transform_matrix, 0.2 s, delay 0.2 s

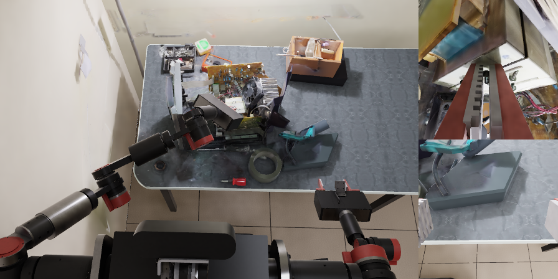R 308 -415 201, 76 -2 -65, -1 -100 2, 70. L 560 -98 211, 47 -41 -78, 63 78 -4, 3. Camera -39 -47 1383, 38 2 -92, 2 -100 -1
right matrix: 0.649 -0.014 0.760 0.308 0.007 -1.000 -0.025 -0.415 0.760 0.021 -0.649 0.201; gripper: 0.070
left matrix: -0.623 0.628 0.465 0.560 0.476 0.777 -0.412 -0.098 -0.620 -0.035 -0.783 0.211; gripper: 0.003

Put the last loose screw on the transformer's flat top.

right matrix: 0.649 -0.014 0.761 0.308 0.008 -1.000 -0.026 -0.415 0.761 0.023 -0.649 0.201
left matrix: -0.624 0.627 0.466 0.554 0.476 0.778 -0.410 -0.096 -0.619 -0.034 -0.784 0.225; gripper: 0.018
